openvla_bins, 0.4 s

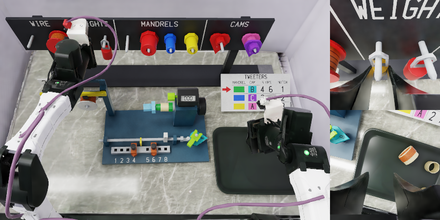R 283 87 819, -20 -20 96, 96 -25 15, 47. L -260 -202 875, -1 -73 69, 100 2 4, 27. Camera 951, 3 -46 -89

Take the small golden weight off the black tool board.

128 128 128 128 128 128 135 128 128 128 128 128 128 0
